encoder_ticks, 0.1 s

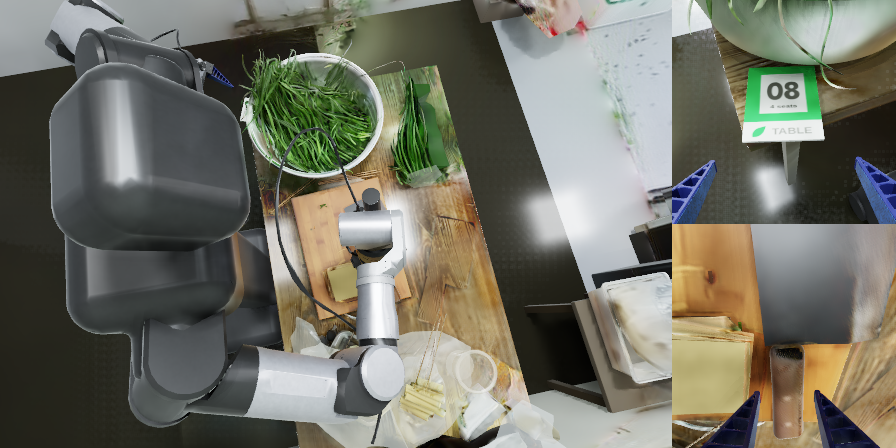R joints -67 -32 74 -96 -54 87 -111, 348 -87 81, 10 -8 -99, 98 20 9, 41. L joints 42 53 -22 -50 11 -69 66, 12 483 44, 78 -27 -57, -33 -94 0, 103. Camera 212 -190 1057, 5 23 -97, 98 -19 0
1283,1680,2888,951,1436,3043,785,41,2523,2656,1794,1476,2175,1264,2794,103

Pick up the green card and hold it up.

1283,1680,2888,951,1436,3043,785,42,2505,2650,1789,1485,2170,1272,2790,103
